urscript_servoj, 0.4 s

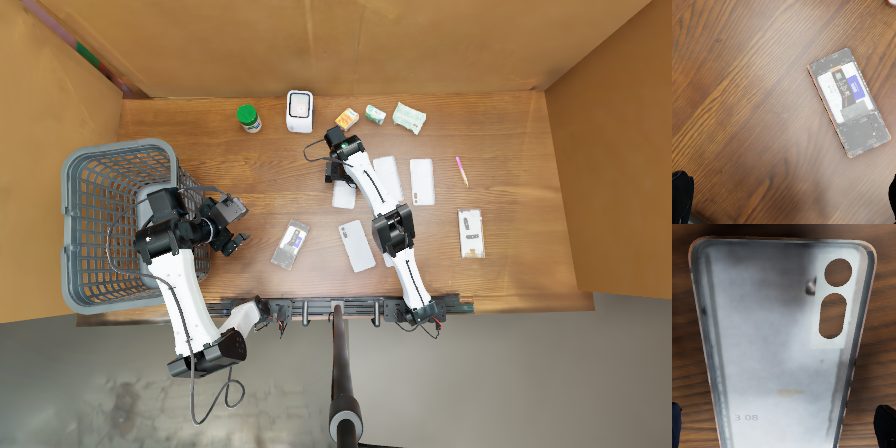R joints 27 149 135 -80 0 31, 442 -29 39, -2 -1 -100, -9 -100 1, 94. L joints 22 78 81 -83 25 68, 257 274 253, 30 -33 -90, -77 -64 -2, 95. Camera 141 1 1019, 15 0 -99, 0 -100 0
servoj([0.4650, 2.5934, 2.3613, -1.3967, -0.0084, 0.5435]) # right
rq_move(4) # right
servoj([0.3822, 1.3656, 1.4193, -1.4473, 0.4296, 1.1830]) # left
rq_move(1) # left

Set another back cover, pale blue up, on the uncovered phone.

servoj([0.4619, 2.6194, 2.4078, -1.4184, -0.0086, 0.5575]) # right
rq_move(0) # right
rq_move(0) # left
